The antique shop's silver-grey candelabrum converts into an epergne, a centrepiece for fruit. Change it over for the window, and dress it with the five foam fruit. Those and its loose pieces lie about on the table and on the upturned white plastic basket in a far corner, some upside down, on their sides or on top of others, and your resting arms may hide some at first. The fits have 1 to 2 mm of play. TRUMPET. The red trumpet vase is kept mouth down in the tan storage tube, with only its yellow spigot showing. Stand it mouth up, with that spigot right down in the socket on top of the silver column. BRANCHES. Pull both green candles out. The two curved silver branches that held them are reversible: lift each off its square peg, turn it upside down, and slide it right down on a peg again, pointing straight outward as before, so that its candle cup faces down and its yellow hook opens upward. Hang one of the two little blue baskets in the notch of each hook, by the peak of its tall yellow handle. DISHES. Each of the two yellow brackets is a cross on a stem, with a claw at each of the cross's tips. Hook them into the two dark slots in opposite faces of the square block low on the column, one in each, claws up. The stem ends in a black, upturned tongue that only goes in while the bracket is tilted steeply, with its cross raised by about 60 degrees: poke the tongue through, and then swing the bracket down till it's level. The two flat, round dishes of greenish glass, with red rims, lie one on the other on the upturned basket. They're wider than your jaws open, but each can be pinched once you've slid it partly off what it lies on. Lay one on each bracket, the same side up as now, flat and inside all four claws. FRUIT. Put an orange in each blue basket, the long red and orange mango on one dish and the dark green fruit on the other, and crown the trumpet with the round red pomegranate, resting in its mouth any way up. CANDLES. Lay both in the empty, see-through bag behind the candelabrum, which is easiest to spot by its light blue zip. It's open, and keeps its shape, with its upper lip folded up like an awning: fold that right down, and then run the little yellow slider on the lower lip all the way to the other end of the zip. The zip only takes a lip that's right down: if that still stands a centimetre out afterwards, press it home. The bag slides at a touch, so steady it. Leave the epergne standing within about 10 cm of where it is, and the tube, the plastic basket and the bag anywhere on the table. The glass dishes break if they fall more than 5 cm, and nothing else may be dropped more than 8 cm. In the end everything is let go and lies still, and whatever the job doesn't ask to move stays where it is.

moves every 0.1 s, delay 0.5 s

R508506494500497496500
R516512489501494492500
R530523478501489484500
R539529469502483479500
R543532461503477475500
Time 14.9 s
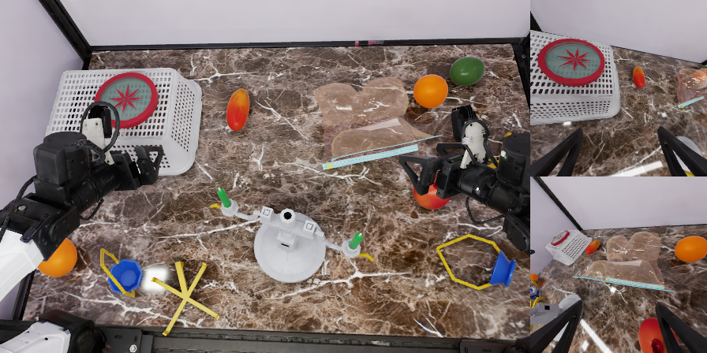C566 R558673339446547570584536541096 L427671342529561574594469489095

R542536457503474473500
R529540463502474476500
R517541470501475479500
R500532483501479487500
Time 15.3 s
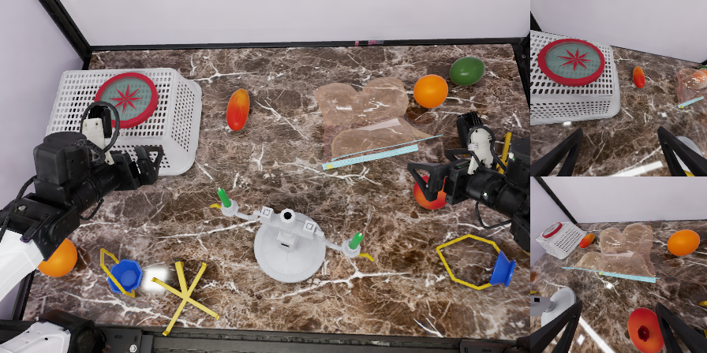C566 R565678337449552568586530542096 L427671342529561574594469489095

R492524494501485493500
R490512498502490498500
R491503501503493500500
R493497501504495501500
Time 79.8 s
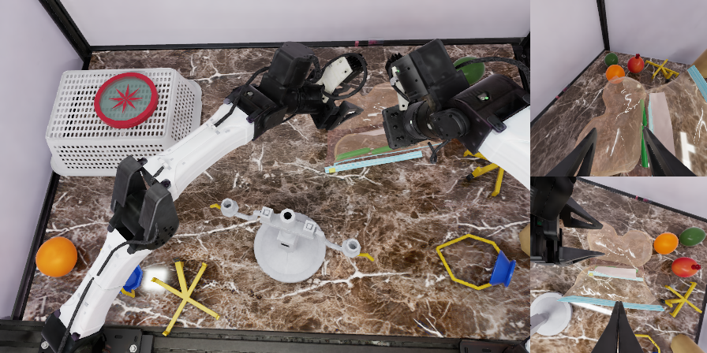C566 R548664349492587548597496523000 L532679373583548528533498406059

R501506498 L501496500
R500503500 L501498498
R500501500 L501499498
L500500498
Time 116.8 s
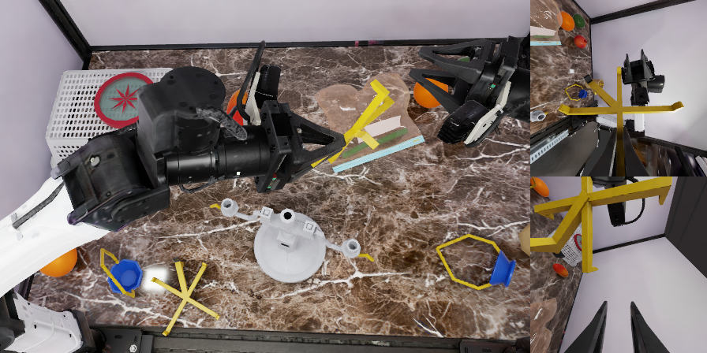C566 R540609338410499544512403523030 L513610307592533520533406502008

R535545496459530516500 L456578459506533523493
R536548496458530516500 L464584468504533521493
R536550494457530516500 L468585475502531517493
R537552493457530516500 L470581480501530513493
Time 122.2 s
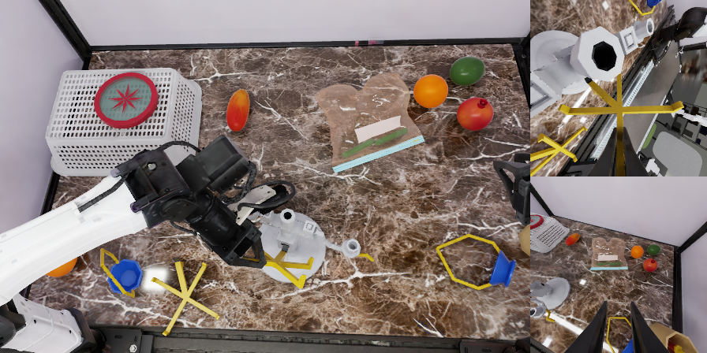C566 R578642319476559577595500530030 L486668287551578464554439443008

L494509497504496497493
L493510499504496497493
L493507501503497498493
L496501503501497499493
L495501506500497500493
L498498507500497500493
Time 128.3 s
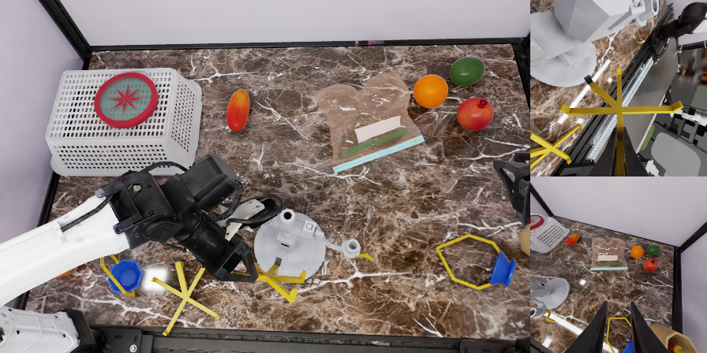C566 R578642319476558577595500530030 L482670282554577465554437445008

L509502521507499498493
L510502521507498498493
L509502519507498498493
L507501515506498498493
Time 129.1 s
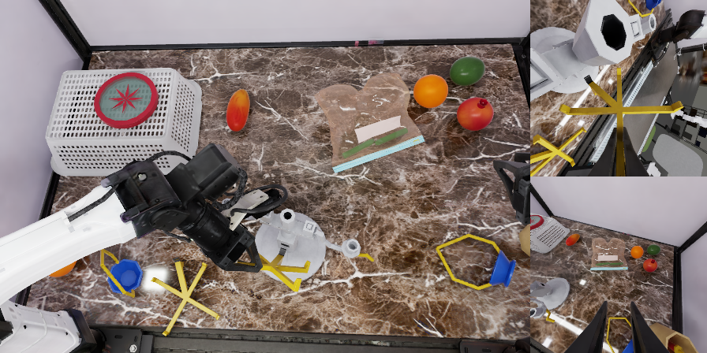C566 R578642319476558577595500530030 L484670286554577467554437444008

hold
hold
L503499507503498499493
L506498514506496498493
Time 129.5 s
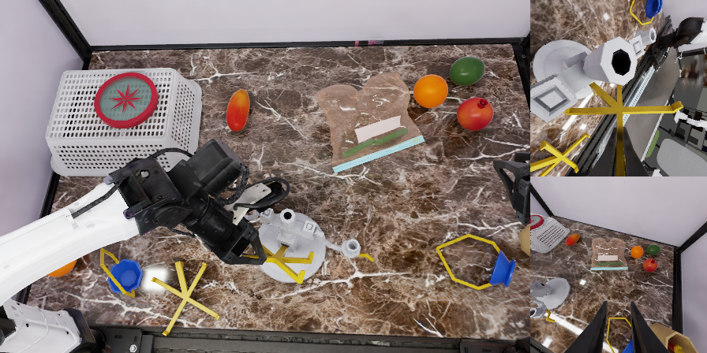C566 R578642319476558577595500530030 L486670289556577470553439441008

L506498515509496497493
L506497515512496495493
L506498514516495494493
L506499513520495492493
L504498510524494491493
L503499509526493490493
L503501507527493489493
L502501506528492489493
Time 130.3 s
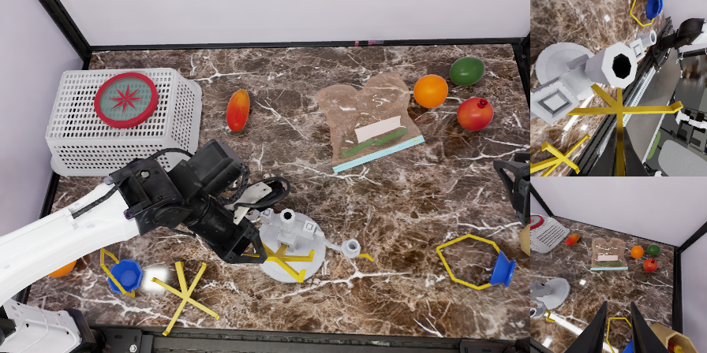C566 R578642319476558577595500530030 L486671290556578472553440440008

L502503505528492489493
L501505503529492488493
L496515500527493491493
L491524497524493494493
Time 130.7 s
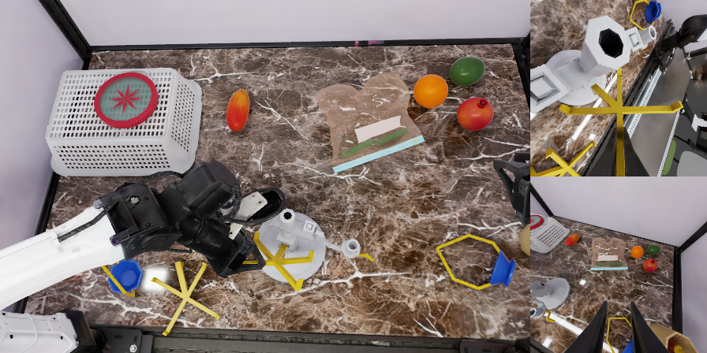C566 R578642319476558577595500530030 L485673288560578484550447431008

L491527496523494495493
L491529496523495495493
L491530497523497496493
L491532497522498497493
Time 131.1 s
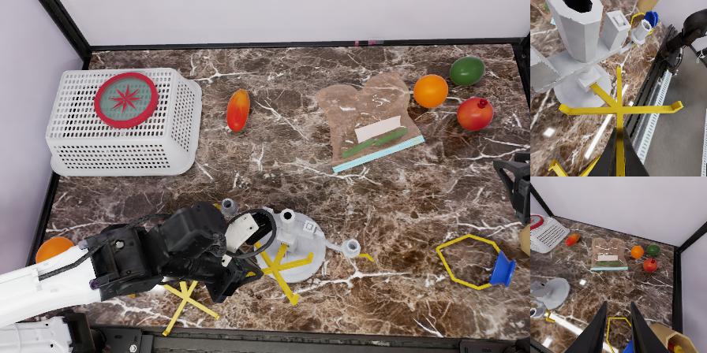C566 R578642319476558577595500530030 L484678285566575503547461420008

L492532497520499498493
L492532497519499498493
L496523499518499496493
L500514501517499494493
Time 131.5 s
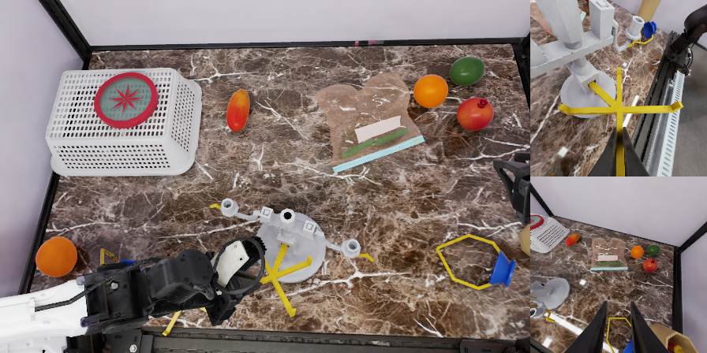C566 R578642319476558577595500530030 L483684282573565520545477414008

L499509502511500496493
L499505502506500497493
L499503501503501498493
L499503501
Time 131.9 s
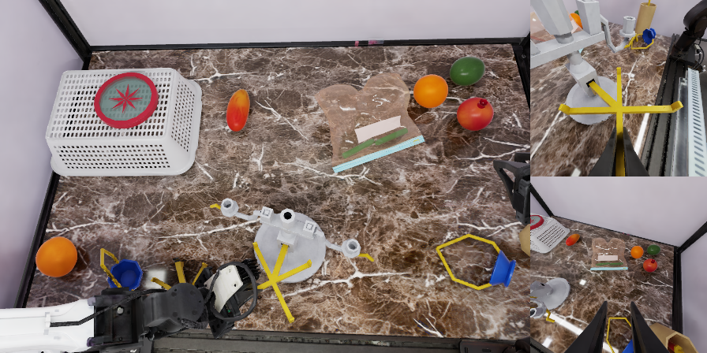C566 R578642319476558577595500530030 L483689281578554533543493410008

L500503501
L500503501
L500503501
L500503501
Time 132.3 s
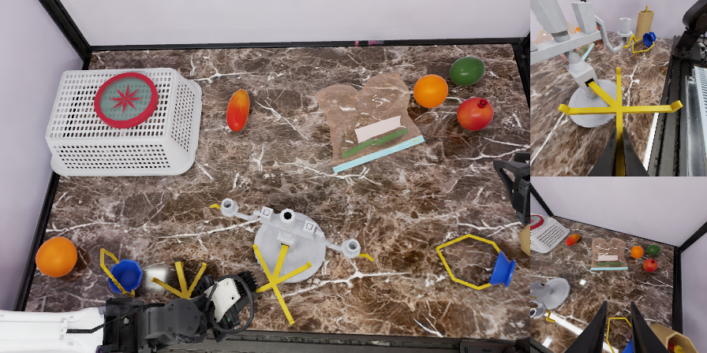C566 R578642319476558577595500530030 L483692280579547538543500410008

L500503501502501500523
L500503501502501500523
L499503501502501500520
L498501500
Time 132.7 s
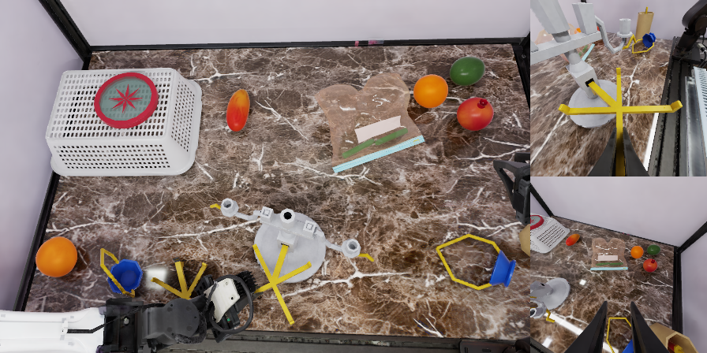C566 R578642319476558577595500530030 L483692280580547538543500410008

L497501500
L496504499
L496505499
L497504499
L498502499
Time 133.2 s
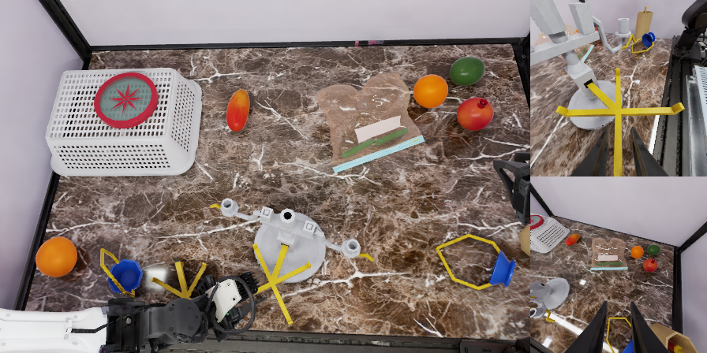C566 R578642319476558577595500530030 L484692280580546538542502409029

hold
hold
hold
hold
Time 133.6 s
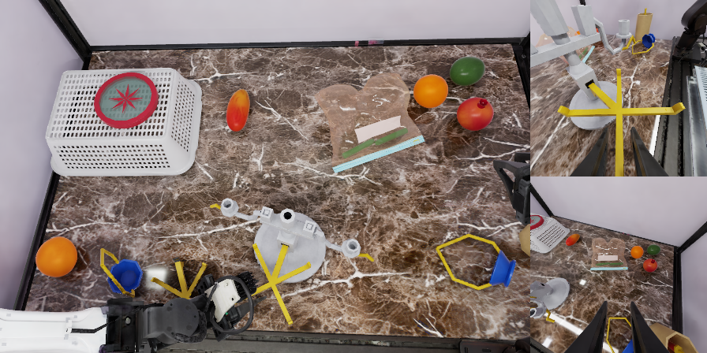C566 R578642319476558577595500530030 L483692281580545539542502409029

hold
L492495495500500500505
L484491491500500500505
L477489488
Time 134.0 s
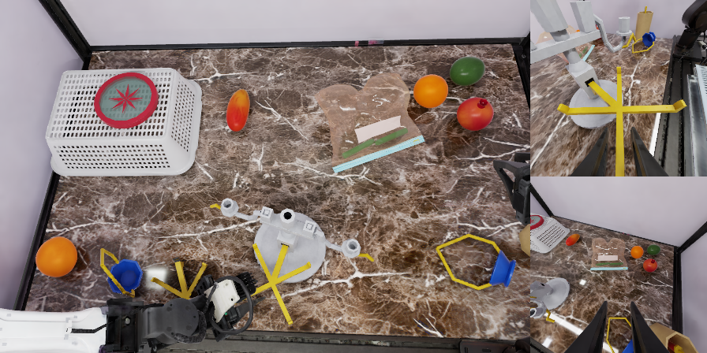C566 R578642319476558577595500530030 L483693281580546539542502409029

L474492486
L485494497497497507500
L497494508495494512500
L510479524490491517500
L519456535487489517500
L509446542482486517500
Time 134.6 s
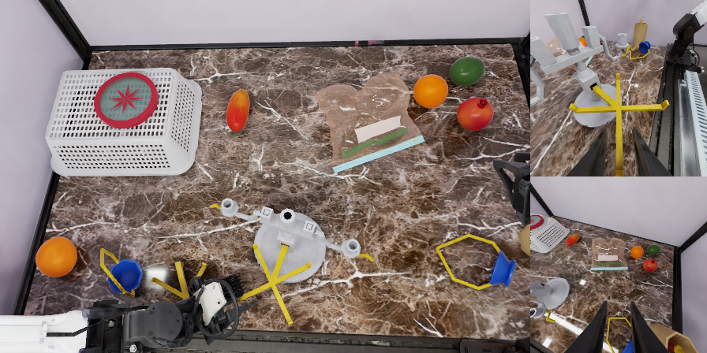C566 R578642319476558577595500530030 L480686278583541537541500409033

L495452539477486521500
L473482532469484525500
L459505526463482528500
L448533515459479528500
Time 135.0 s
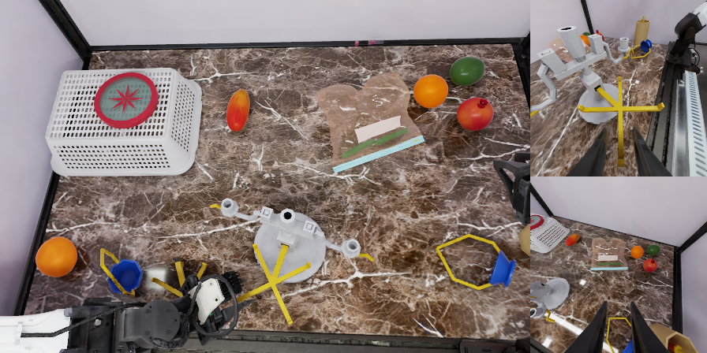C566 R578642319476558577595500530030 L480679281579547539545500410033

L444546506456477526500
L444553497456475523500
L445553494457474520500
L449548488459472517500
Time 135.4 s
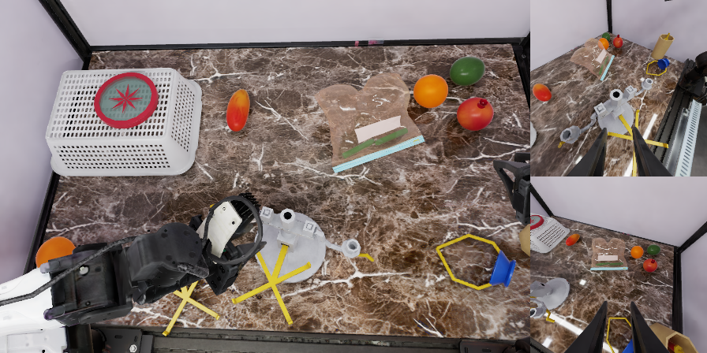C566 R578642319476558577595500530030 L484656298567560544560491421033

L451543484461470515500
L454536480462469514500
L455532477463468514500
L456529473462467514500
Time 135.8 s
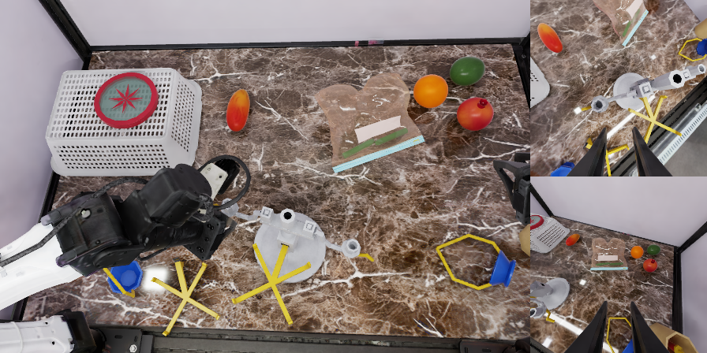C566 R578642319476558577595500530030 L469667305540587530581482443033

L457525469462466514500
L462527464463468514500
L466529460465470513500
L478528463473479511500
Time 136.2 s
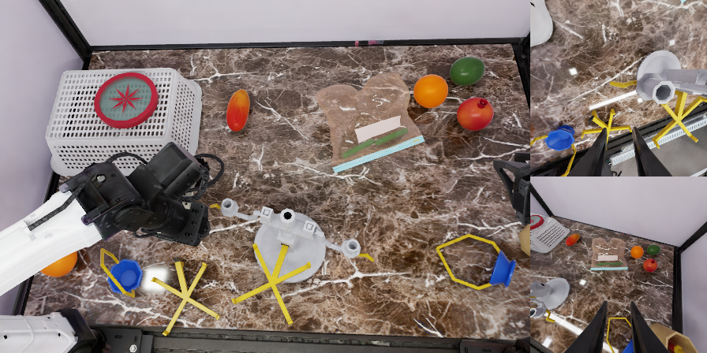C566 R578642319476558577595500530030 L455679305521597508595481476033

L488524469481487508500
L494514478487493505500
L496508485491496503500
L498504488493497503500
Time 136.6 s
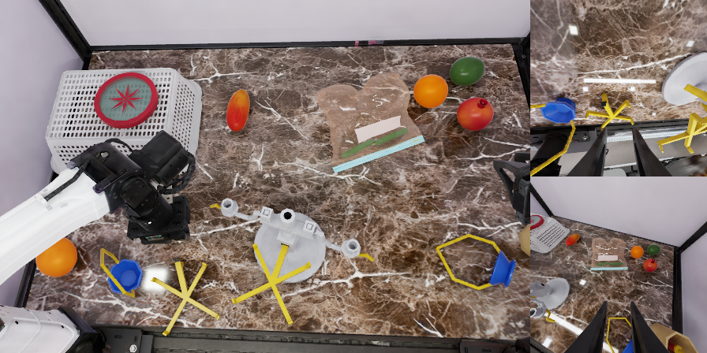C566 R578642319476558577595500530030 L445687302513598485599489512033

L497503489493498503500
L496502489493498504500
L496502488493498503500
L496502488493499503500
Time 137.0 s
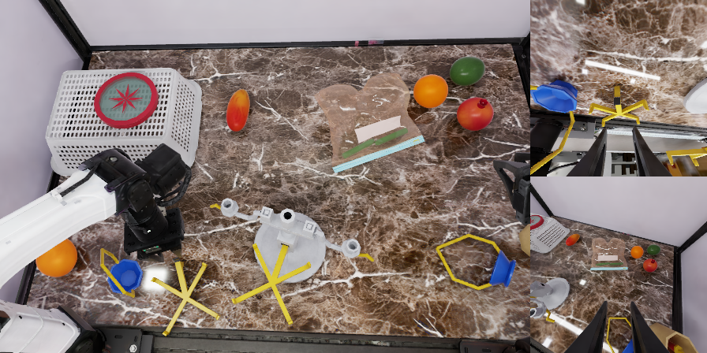C566 R578642319476558577595500530030 L441693296510596473597497525033

L496501489494499503500
L496500492495500503500
L497499495497500502500
L499499497
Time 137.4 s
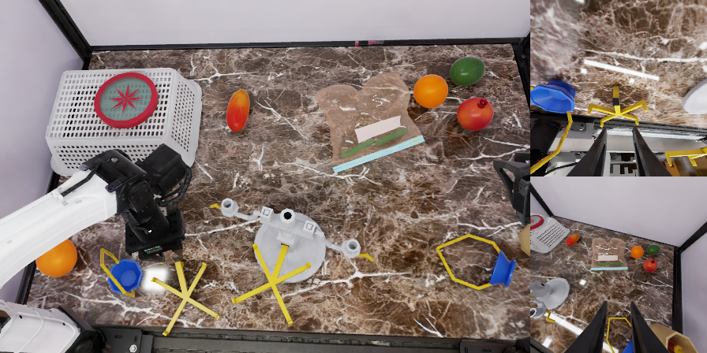C566 R578642319476558577595500530030 L441694296510596473596497527033

hold
hold
L501499501
L501499502
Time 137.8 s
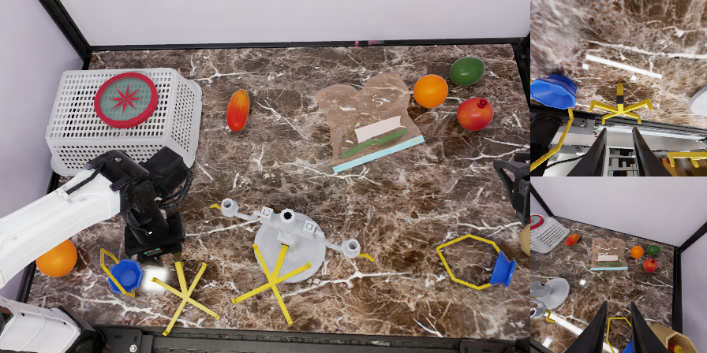C566 R578642319476558577595500530030 L440694294508594468596501528033

L501499502
L501499502
L501499502
L501499502
L501499502
hold
L501499502
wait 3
L502502501
L502505500
L504513498502500499500
L505521497
L505530494
L505533492501498499500
L505534493
L505534494
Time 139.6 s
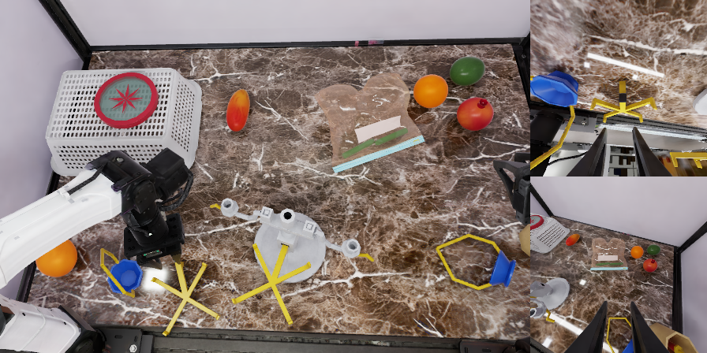C566 R578642319476558577595500530030 L440694293508594467596502528033

L505528496
L505522498
L504515499
L502511499
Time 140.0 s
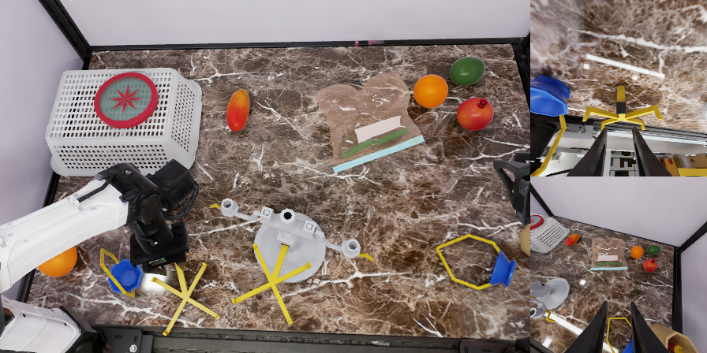C566 R578642319476558577595500530030 L441701291507594468596501527033

L500509497
L498508496
L498508495
L498506496
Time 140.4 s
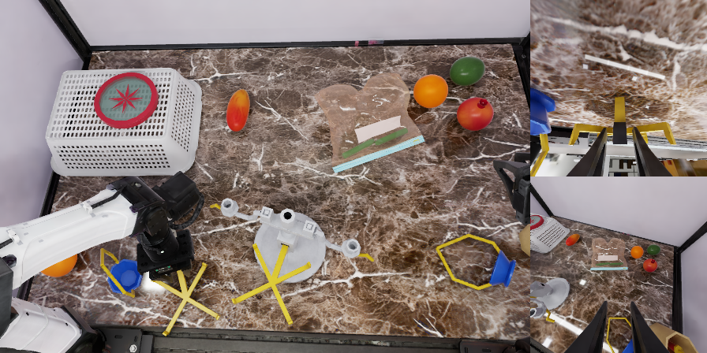C566 R578642319476558577595500530030 L442707290508595469596501528033

L499504498
hold
hold
L500500500500500500467
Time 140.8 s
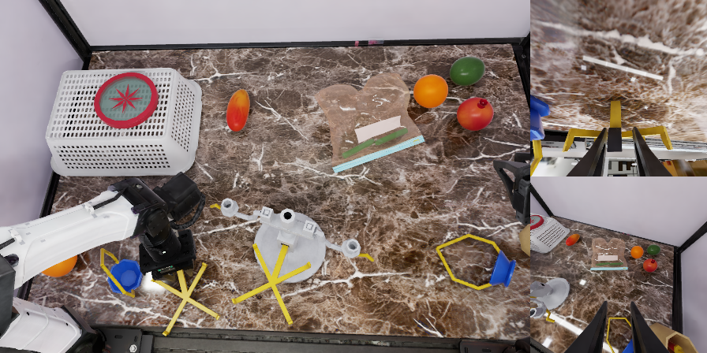C566 R578642319476558577595500530030 L442708290509595470596500528033

L500500500500500500467
L499500500500500500482
L499500500500500500490
L499500500500500500490
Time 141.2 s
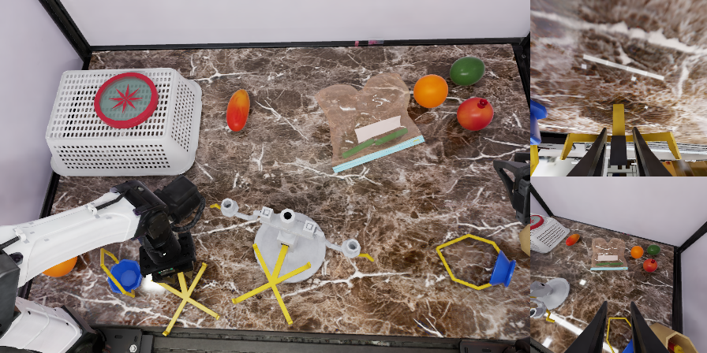C566 R578642319476558577595500530030 L442710289509595469596500529033

L499500500500500500490
L499499500
hold
hold
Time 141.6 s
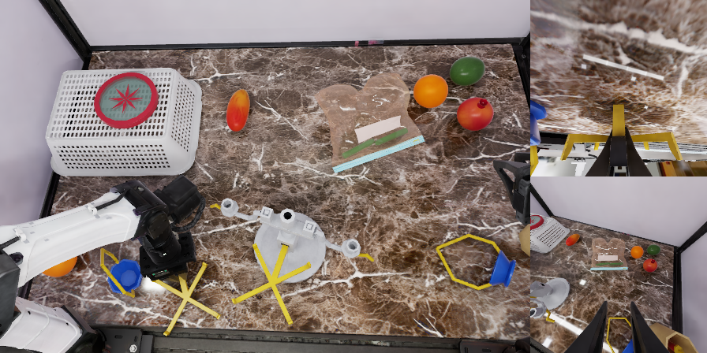C566 R578642319476558577595500530030 L442710289509595469596500529011

hold
R491494507501498498521 L500489500
R481489514502497496521 L500479500
R461479524504495493513 L500470500
R445472531506493491500 L501461502
R435469531509494490500 L504458512501495496490
R434470528510496491500 L505460518501490495490
R433475520511498491500 L504453532500481491490
R433473513512499493500 L503445543500473487490
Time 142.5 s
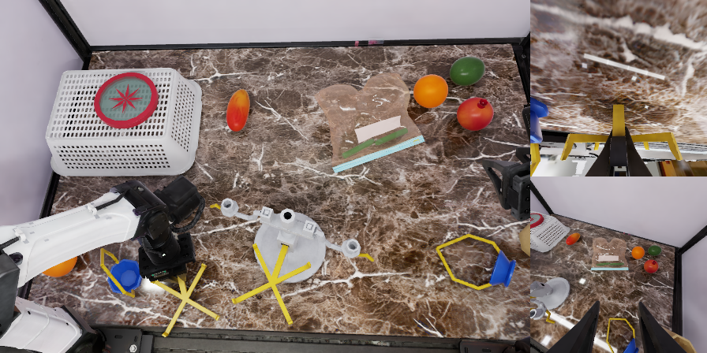C566 R574641321475560576595498532050 L442709289508594468596501529011

R431476506513499494500 L500435550501469484490
R430481501512500495500 L497431549501468483490
R431486493512500496500 L492429543501469482490
R432487488512500497500 L488427539501470482490
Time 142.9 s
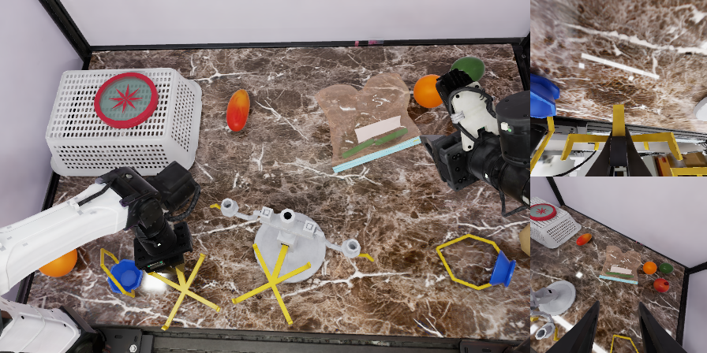C566 R551637331472561574588486545050 L443699292513594470594498533011

R435489480513500497500 L490425536501469480490
R436489476513500498500 L495422535502467479490
R438491469513500499500 L510421532502466476490
R440493465512500500500 L522420531503466473490
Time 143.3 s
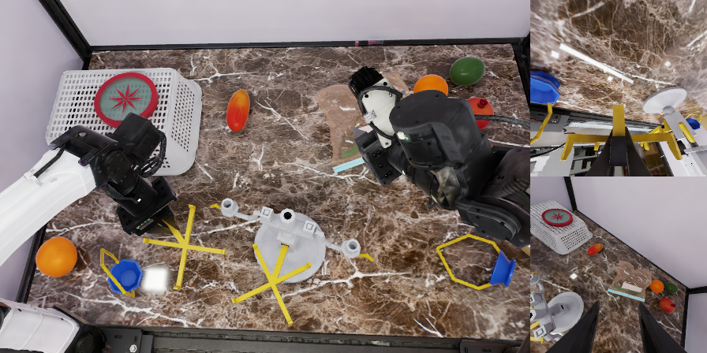C566 R525632332470556577583475550050 L443684310534592480578484560011

R444496459512501500500 L527427524502471474490
R447497456512501501500 L526433522503476476490
R452500462511501501500 L520450516503485482490
R457503469510501502500 L515464510504492488490
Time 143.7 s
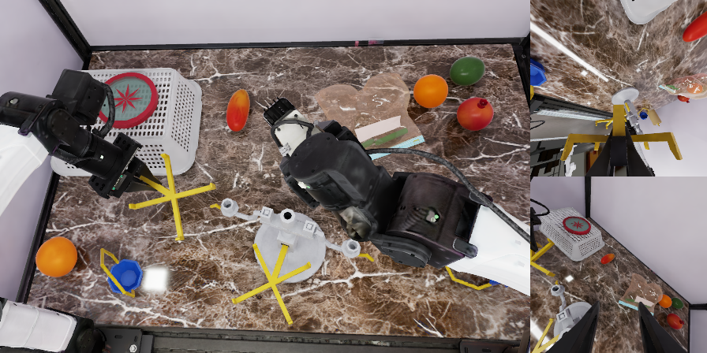C566 R501632325467550580577465553050 L439665324553585497550472582011

R472502492508503502500 L510473506505497492490
R485500509506504502500 L507476504507499494490
R497495514504505502500 L507477504508500495490
R502490513503504502500 L507477504508501495490
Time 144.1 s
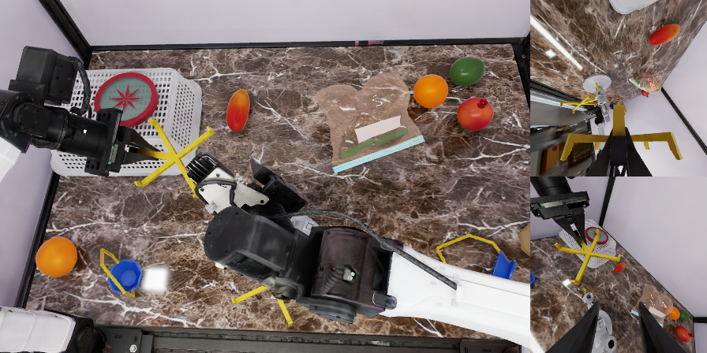C566 R479634310463543582572458555050 L444650330566574512519468593011

R504489510503504501500 L506479503508501496490
R504492507503503501500 L504484502506501497490
R504494506503503500500 L502493500503501498490
R504496506503503499500 L500499500
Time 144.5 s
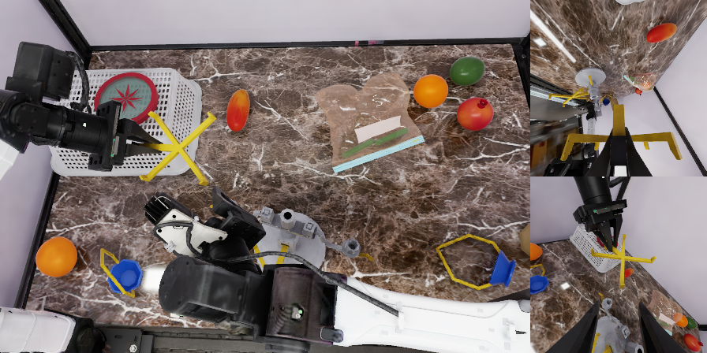C566 R467639305461539584571455554050 L445647331568572514512470595011

R504497505502503499500 L500502501
R503499504 L499503501
R502499502 L499503501
L499503501
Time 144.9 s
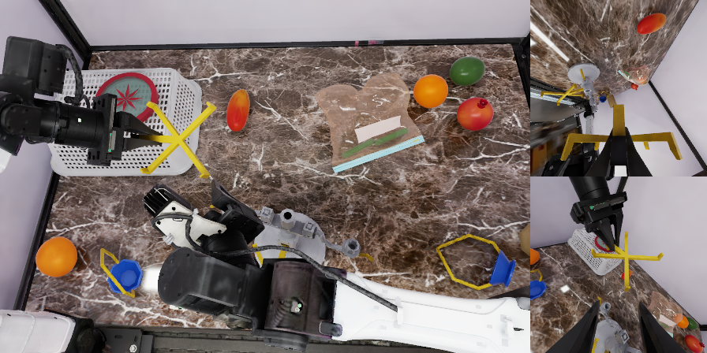C566 R467637306461537584573457553050 L447642332571567519511463592011

L499503501
L499503501
L499503501
L499503501
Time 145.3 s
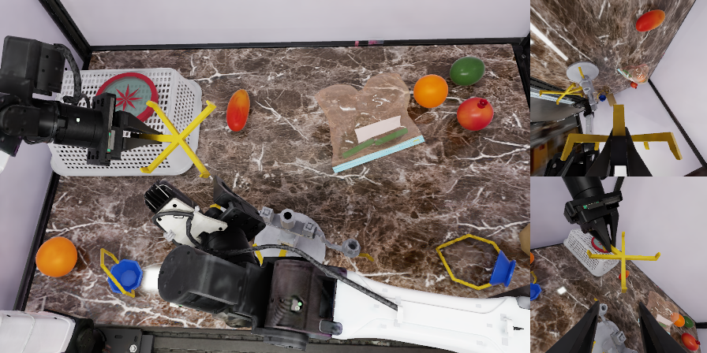C566 R468636308463535586574455550050 L447641332572567519511462592011

L499503501
L499503501
L499503501
L500502500
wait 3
R498501504
R497501509499499501500
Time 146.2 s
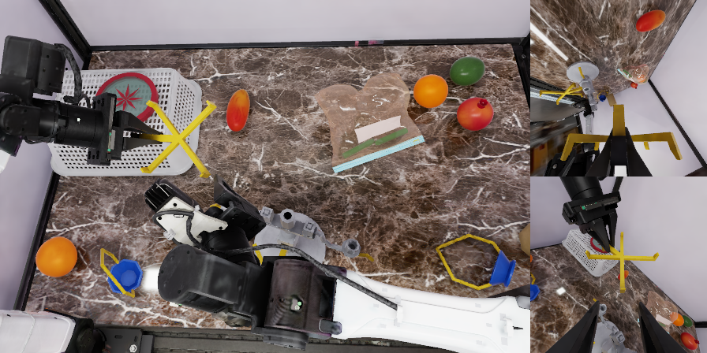C566 R468636308464535586575455549050 L447641332572567519511462592011

R493503519499499502500
R490505527498499503500
R485507530498498503500
R482508529499497503500
R482506521499496503500
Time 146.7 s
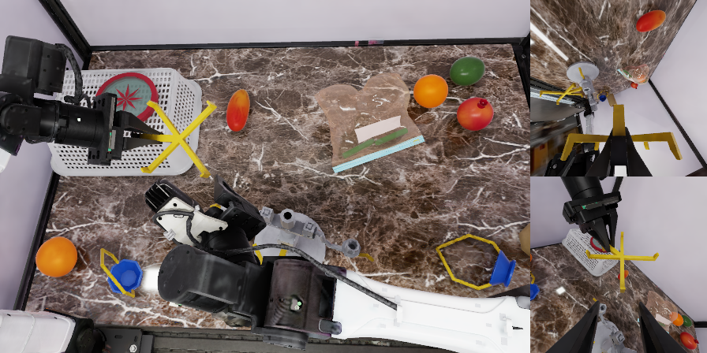C566 R468636308464535586574455549050 L447641332572567519511462592011

R484503514500496503500
R487498506500496504500
R491494501500496504500
R493493499500497504500
